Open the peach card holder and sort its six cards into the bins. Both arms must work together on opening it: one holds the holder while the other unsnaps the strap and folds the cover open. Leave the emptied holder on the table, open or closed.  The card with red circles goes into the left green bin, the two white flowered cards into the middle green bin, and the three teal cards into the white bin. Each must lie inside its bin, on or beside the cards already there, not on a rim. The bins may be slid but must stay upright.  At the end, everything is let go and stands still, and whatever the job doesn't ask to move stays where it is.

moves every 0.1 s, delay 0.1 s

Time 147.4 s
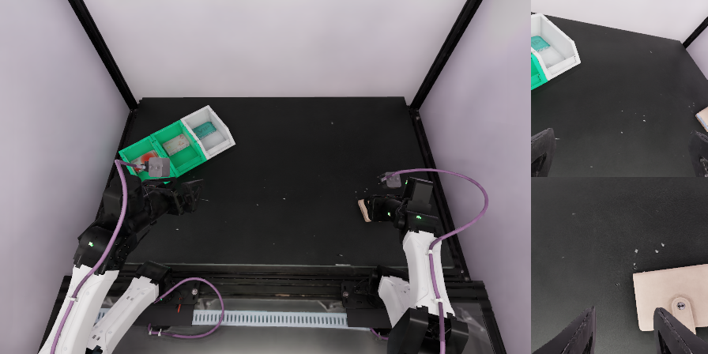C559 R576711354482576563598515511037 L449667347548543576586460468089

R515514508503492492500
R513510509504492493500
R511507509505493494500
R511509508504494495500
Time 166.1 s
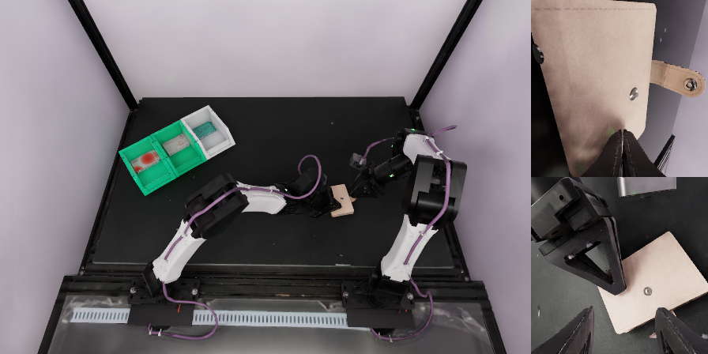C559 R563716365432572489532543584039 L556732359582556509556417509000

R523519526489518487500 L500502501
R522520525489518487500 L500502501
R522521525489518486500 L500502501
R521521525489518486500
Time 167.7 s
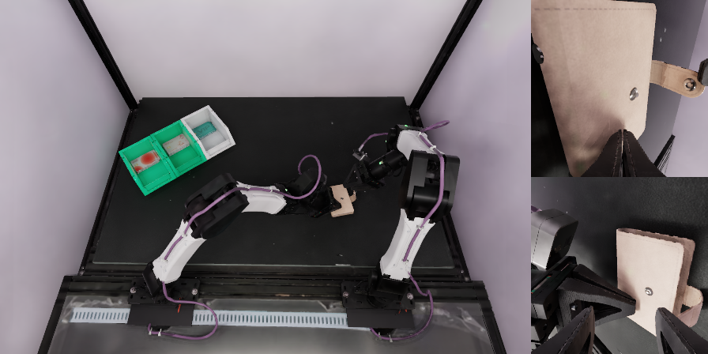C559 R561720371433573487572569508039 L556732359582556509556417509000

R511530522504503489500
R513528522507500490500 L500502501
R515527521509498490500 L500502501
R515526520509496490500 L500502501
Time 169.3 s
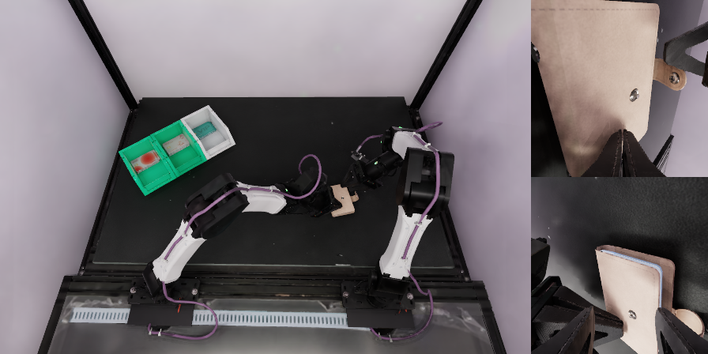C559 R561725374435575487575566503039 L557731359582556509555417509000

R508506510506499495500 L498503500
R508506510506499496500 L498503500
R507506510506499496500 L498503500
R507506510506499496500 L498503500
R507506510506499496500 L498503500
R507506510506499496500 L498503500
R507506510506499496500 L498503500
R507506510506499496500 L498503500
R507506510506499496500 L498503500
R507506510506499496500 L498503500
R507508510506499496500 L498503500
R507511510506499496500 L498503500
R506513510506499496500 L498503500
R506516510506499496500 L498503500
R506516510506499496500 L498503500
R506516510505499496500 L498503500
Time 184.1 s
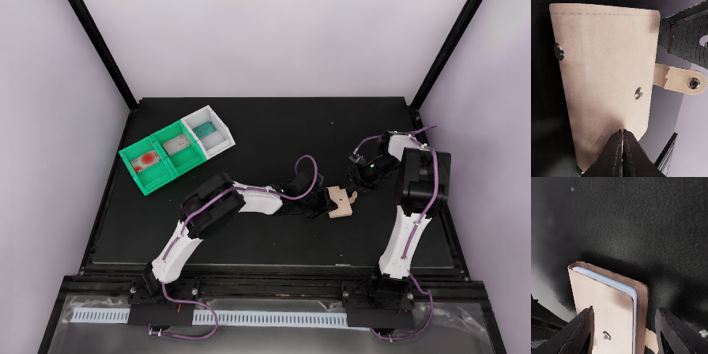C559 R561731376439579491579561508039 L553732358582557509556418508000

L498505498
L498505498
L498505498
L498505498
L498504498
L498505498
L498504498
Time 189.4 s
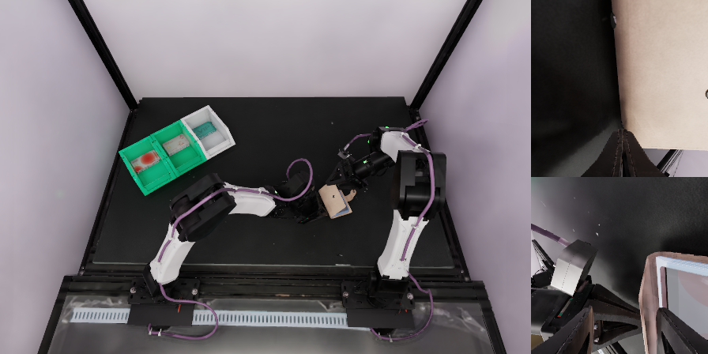C559 R546717371425564485565576504040 L540735351573568504567428516000

R517508513508501483500 L485425523511500483500
R520513514508500484500 L501427523512501481500
R519515514508500483500 L498432519512502482500
R516515514509500481500 L485435515510502484500
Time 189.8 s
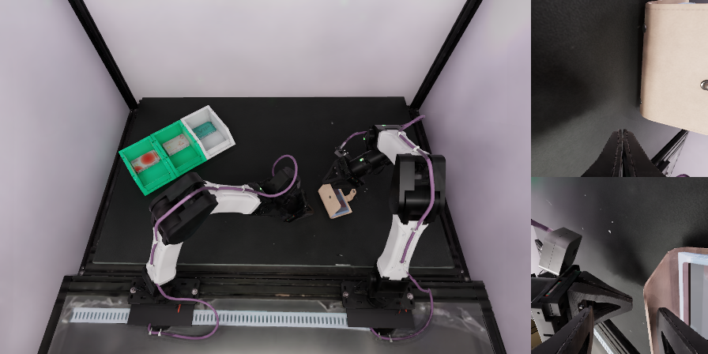C559 R544715371425565485565576502040 L533729352574567505566426517000

R513513514510499480500 L474428516511501483500
R515514515511499480500 L484427520512501482500
R517516517511500479500 L484426519513502482500
R518520518511500478500 L481432515512503483500
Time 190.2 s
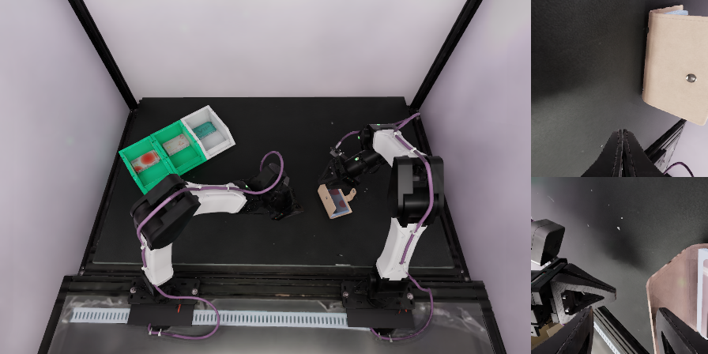C559 R540712370426566484566575502040 L524722353576565506563424517000

R516521518512500477500 L470435512511502485500
R507522517512500477500 L479439513511502485500
R500524518513500477500 L493443514512502485500
R494529519514501476500 L504452512512503486500
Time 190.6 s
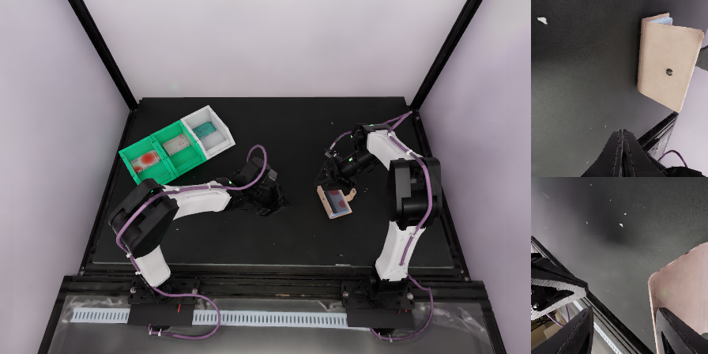C559 R535713367430569481570571502040 L515716354577563507561423518000

R492533522515502475500 L506458511511503488500
R495539526516503473500 L506459512511502488500
R498542531518504472500 L506458513511502487500
R504544534519505473500 L506459514511501488500
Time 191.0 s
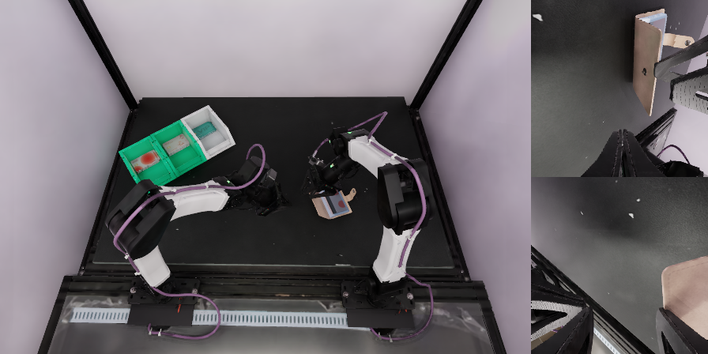C559 R524718362439575476577564505040 L515715353578562505561422516000

R507547537519506475500 L506463513510501489500
R512547539519506476500 L507473510508501492500
R515548540518506477500 L507485507505500495500
R525529542518506478500 L505493505503500497500
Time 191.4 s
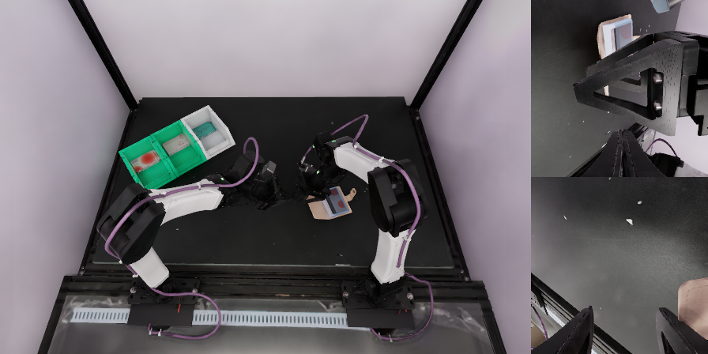C559 R519724361446581478582557507040 L515707355583555509554416510000

R534509542518505479500 L504496505
R536502542517505480500 L503498503
R547498543518504481500 L502500502
R558495546519504481500 L501502501
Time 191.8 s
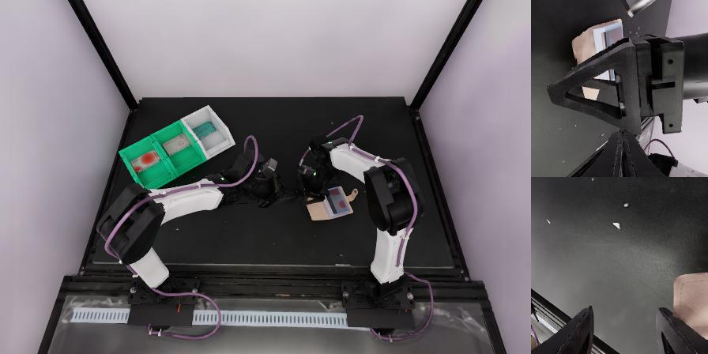C559 R521725361450584477585552505040 L517705357585552510552415508000

R563496546520503481500 L500504500
R568499545520502481500 L499504500
R569502543520500480500 L499505499
R567505540519499480500 L499505499
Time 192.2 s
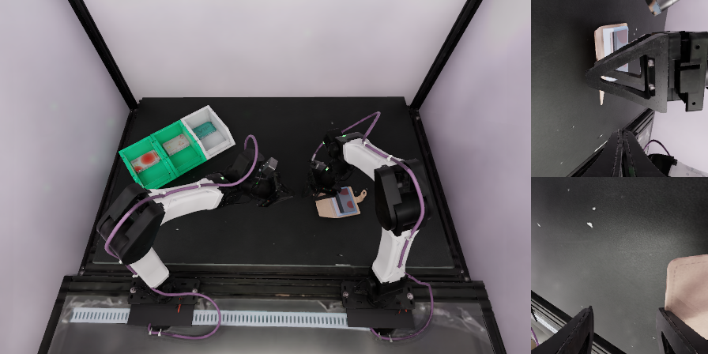C559 R532722364451585480586551503040 L517705357585552510552415508000

R565507539518499480500 L499505500
R558507537518498481500 L499505499
R549507536517497481500 L499505499
R546509535517497482500 L499504500
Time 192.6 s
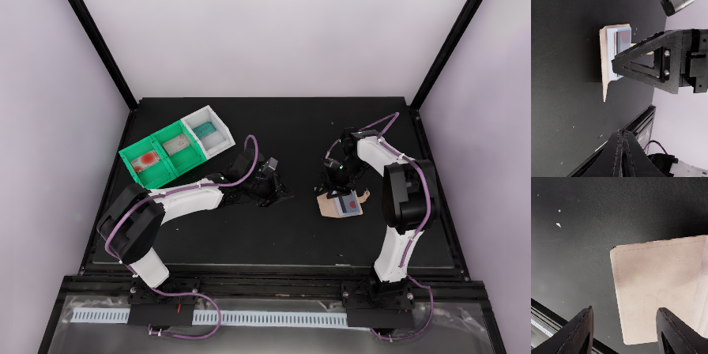C559 R542723365453586482587549503040 L517705357585552510552415508000

R544511535516498482500 L499503500
R545513535516499483500 L499503499
R542513534515499482500
R540515532515499482500
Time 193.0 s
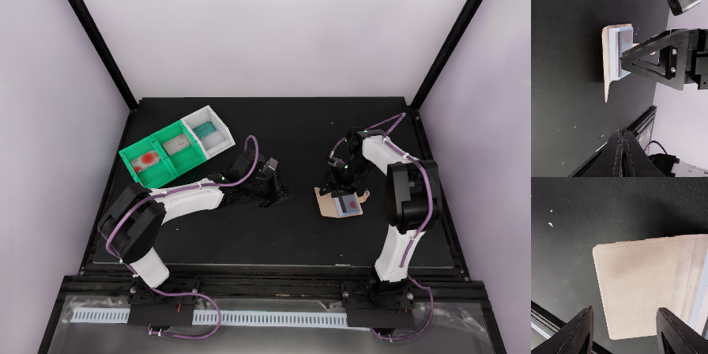C559 R545723366452586483587549505040 L517706357584553510552415508000

R539517531514499482500
R540519531514499482500
R541521530514499482500
R541522530513499482500
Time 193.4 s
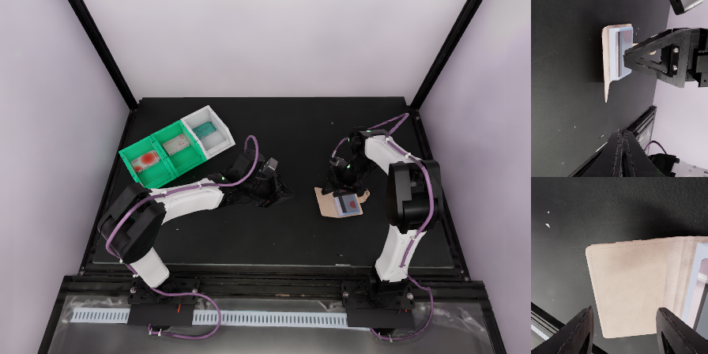C559 R546723367452586484587549506040 L517706357584553510552415508000

R539522529513499482500
R537522528512499482500
R536522527512500481500
R536522527511500481500
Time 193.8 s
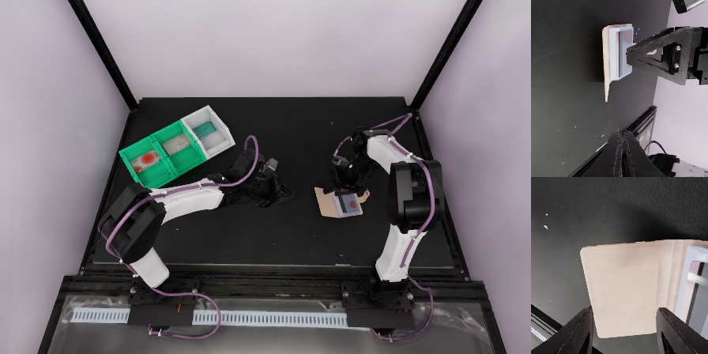C559 R547723367452587485587549507040 L517706357584553510552415508000

R536522527511500481500
R535522526511500482500
R533520525510500482500
R528518522509499484500
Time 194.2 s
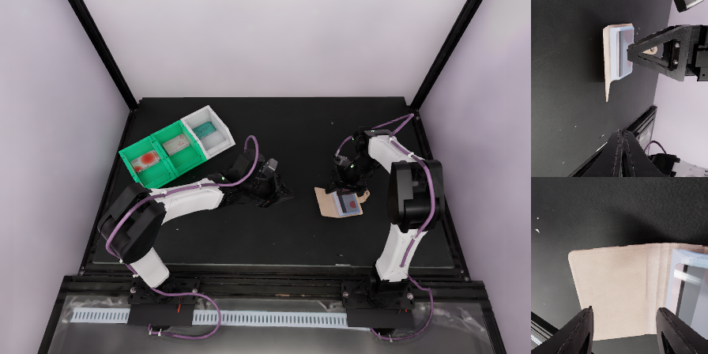C559 R550725369455588487589546507040 L517706357584553510552415508000

R523513517508499485500
R518509513507499487500
R516505510505499489500
R512503505503500492500
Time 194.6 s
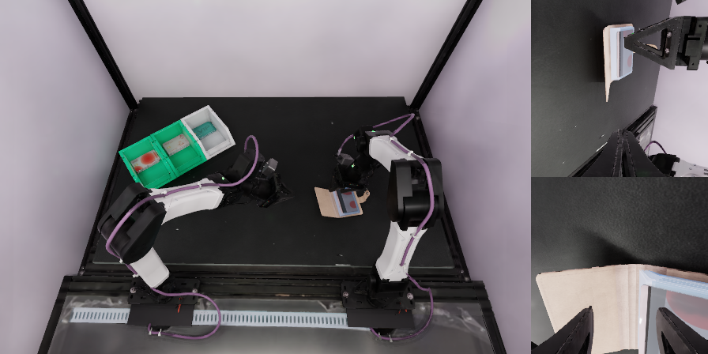C559 R554728373462592492592539510040 L517706357584553510552415508000

R509502502501500494500
R506500500500500496500
R503499499
R501498499
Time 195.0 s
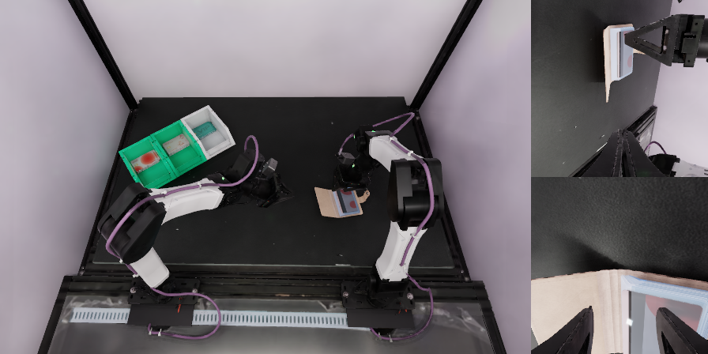C559 R556729374467594493594533511040 L517706357584553510552415508000

R500498499
R499498500
R499498500
R499498501
R499498501
R499498501
R499498501
R499498501
R503498501 L513507503499500504500
R508498501 L526514505499500509500
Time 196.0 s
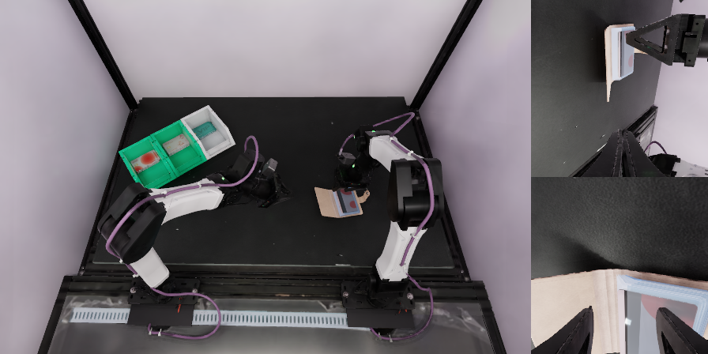C559 R556729374468594493594533511040 L516706357584554510553416509000

R508498501 L526514507499499508500
R509499501 L533515508499500510500
R508499500 L532516508499499511500
R507500500 L533514511500499511500
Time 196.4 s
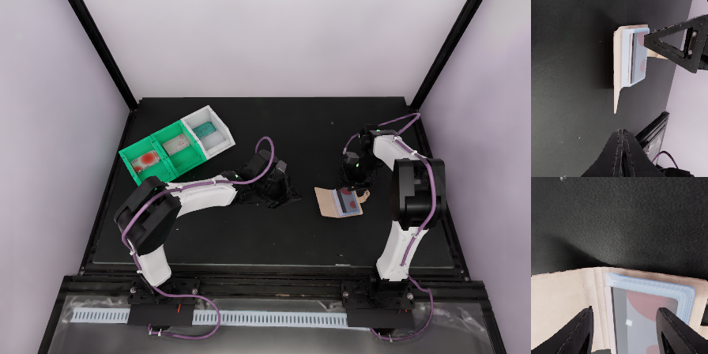C559 R560728374467594494594533510040 L525712359578562509561422511000

R509500500 L536517509500499512500
R510501500 L534521507499499514500
R508501500 L529517507499499512500
R510502499 L524518506499499511500
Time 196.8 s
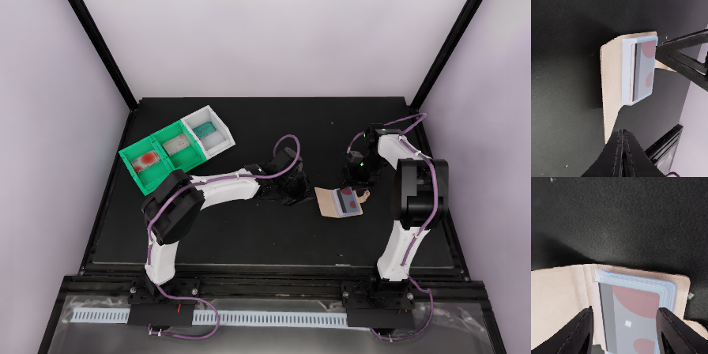C559 R563728375467594495594533510040 L537717361571570509569429510000

R511503499 L518520504498499511500
R508504498 L513522503499499508500
R504504498 L509525501499500506500
R500504498 L502526498499500503500
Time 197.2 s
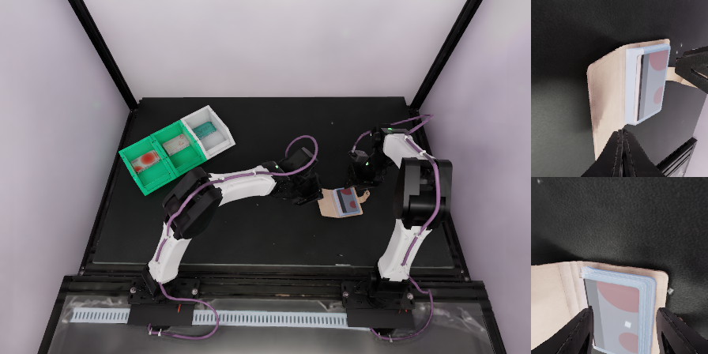C559 R566728375467594495594533510040 L540724362565576508575435512000

R499503498 L501525499
R499503498 L501524499
R499503498 L501524500
R499503499 L501522501
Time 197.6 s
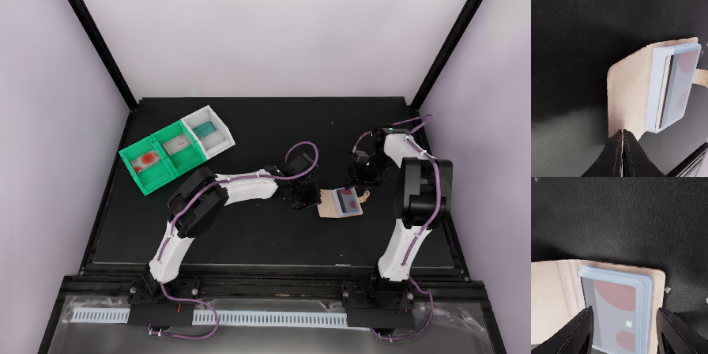C559 R566728375467594494594534510040 L539730361563577507576437513000

R499502499 L501521502
L503504503502500495500
L505487504503500491500
L506473503503500488500
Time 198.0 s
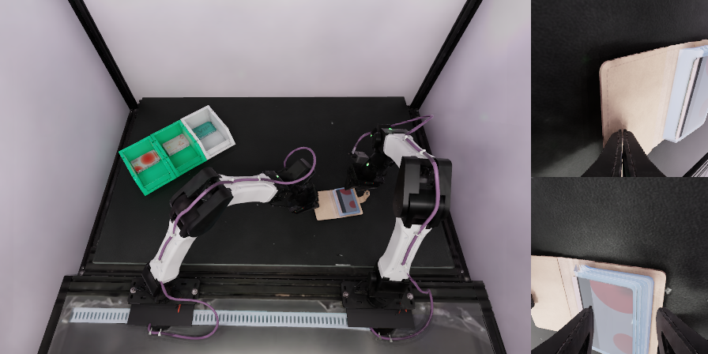C559 R566729374467594493594534510040 L539734361564576507576436512000

L505463501503500485500
L505453502503501482500
L507445505504501479500
L509443508505501479500
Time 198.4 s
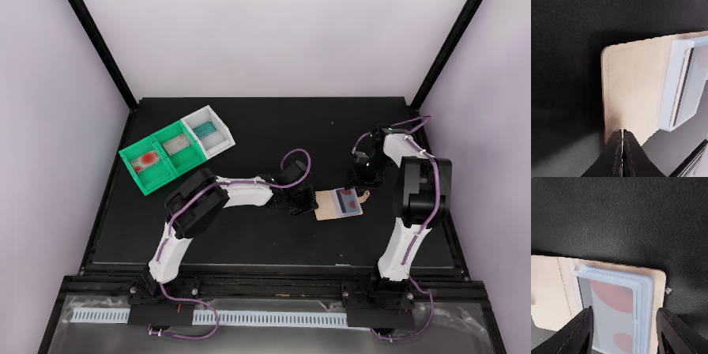C559 R566729374467594493594534510040 L538730359570571508570430513000

L509454508505501483500
L508460505504501485500
L507465504503502486500
L505466503503501487500
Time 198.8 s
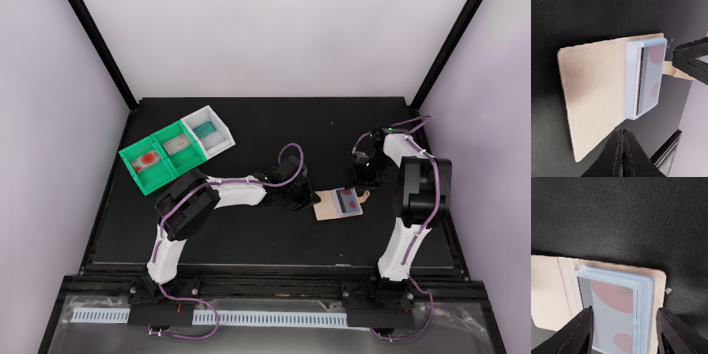C559 R566729374467594493594534510040 L538724360577564509563423512000

L505463505504501487500
L505462505504501487500
L506462505504502487500
L505464505504502488500
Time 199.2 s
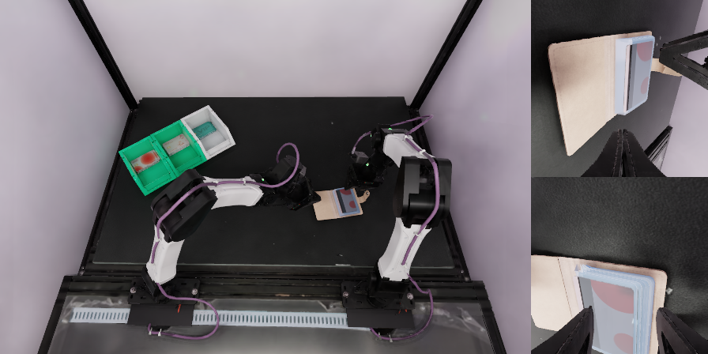C559 R566729374467594493594534510040 L538720360580559510558419512000

L504467504504502489500
L504471503503501490500
L504473503503501491500
L504474503503501492500
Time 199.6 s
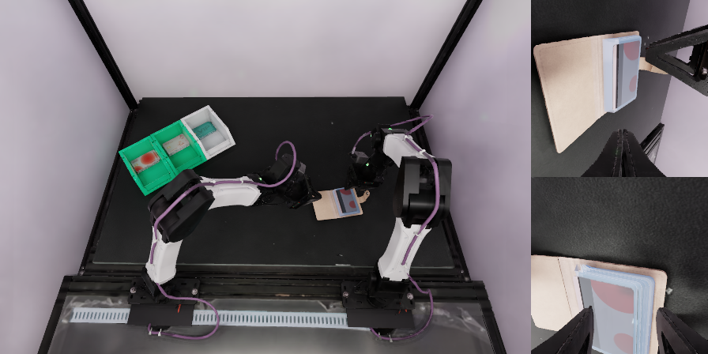C559 R566729374467594493594534510040 L539718361582556510555417511000

L504475503503502493500
L504476503503502493500
L503478503503501494500
L503484503503501495500
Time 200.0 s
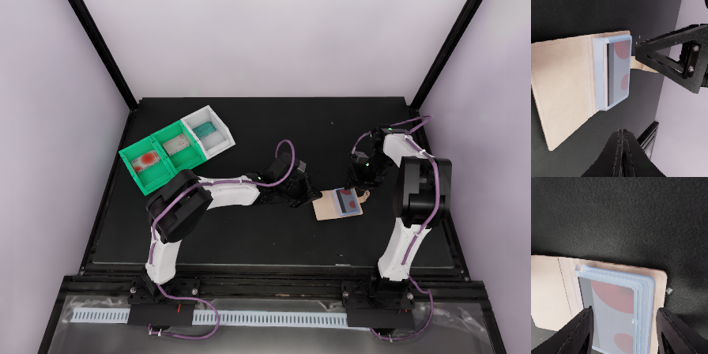C559 R566729374467594493594534510040 L539714361584553510552415510000

L502492501
hold
L500503500
L500504500
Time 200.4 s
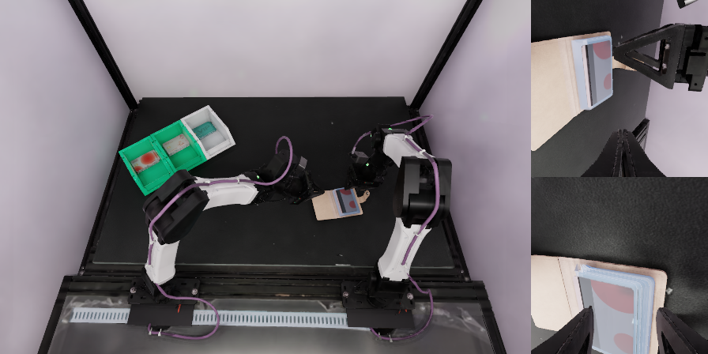C559 R566729374467594493594534510040 L540711361586550510549413508000

L499504500
L500504500
L500504500
L500504500
L500504500
L500504500
L500504500
R500500500500500500460 L498503500500499501514
R500500500501500500460 L497503500500499501514
R501504500500500500478 L497503500499499501512
R502507500 L497503500
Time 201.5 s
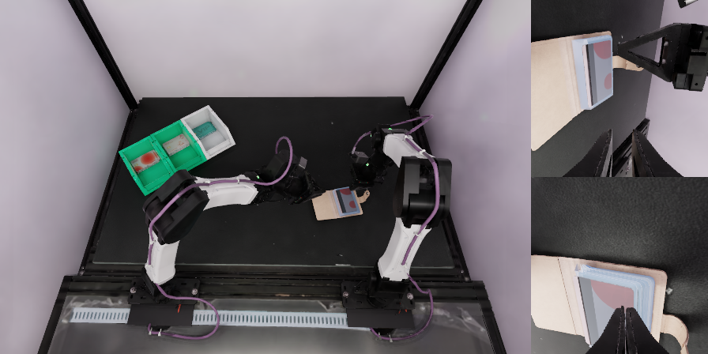C559 R566729374467594493594534510000 L540711361586550510549413508013

R502507500 L498502500
R502509500 L498502500
R503512499 L498502500
R502514499 L498501500
R502516498
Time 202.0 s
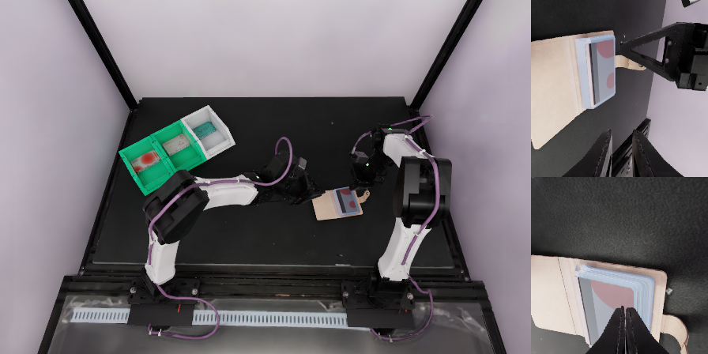C559 R566729375467594494594534511000 L539712361586550510550414509013

R502518497
R502520495 L499499501
R502519494 L499499501
R502516493 L500499501
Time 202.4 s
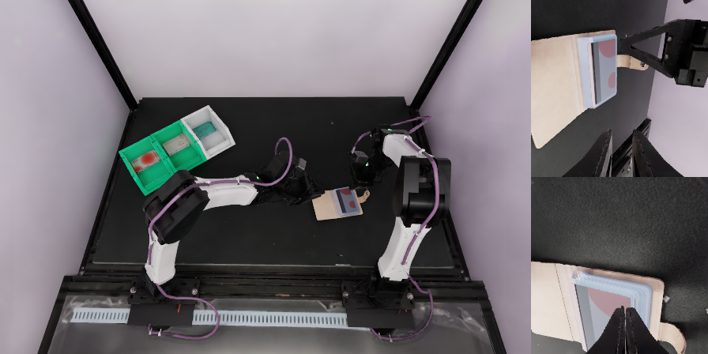C559 R566730375467594495594533511000 L539712361586551510550414509013

R502514494 L500498501
R502513494 L500498501
R502513493 L500498501
R502513493 L500498501
